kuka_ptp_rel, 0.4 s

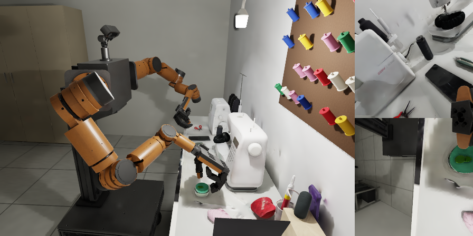R joints 121 -80 47 85 -24 -76 -122, 500 -344 74, -42 -1 -91, -72 62 33, 60, tips -95 -73 150, -110 -133 153, -86 -152 152, -38 -90 41, -19 -109 34. L joints -106 -37 -66 97 -120 -67 -45, 392 262 125, 67 3 -74, 5 -100 0, 44, tips -97 76 147, -100 121 152, -75 138 149, -37 91 42, -19 109 34. Camera 456 -1215 715, -10 93 -34, 99 10 0

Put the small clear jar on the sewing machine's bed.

R: PTP_REL {A1 1.50, A2 0.07, A3 0.61, A4 2.91, A5 1.53, A6 -3.29, A7 -2.46}
R: GRIP(66.6)
R: SET_thumb({thumb_x 0.1, thumb_y 1.7, thumb_z 1.5})
R: SET_index({index_x -4.8, index_y -5.7, index_z 0.2})
R: SET_middle({middle_x -4.8, middle_y -6.2, middle_z 0.1})
L: GRIP(43.4)
